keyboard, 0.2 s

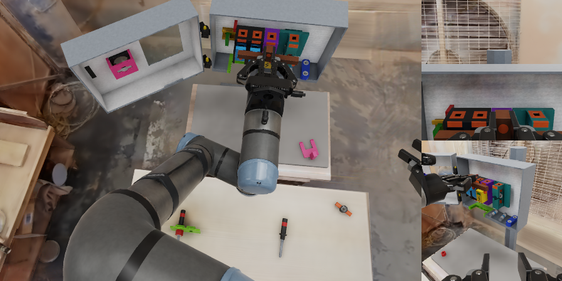R 370 554 182, -49 41 77, 85 0 53, 34. L 116 575 429, 15 5 99, 99 -1 -15, 17. Camera 1769, -3 94 35, 100 3 0

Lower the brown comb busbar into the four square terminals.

R> x1 L> r5 w6 i1 x17
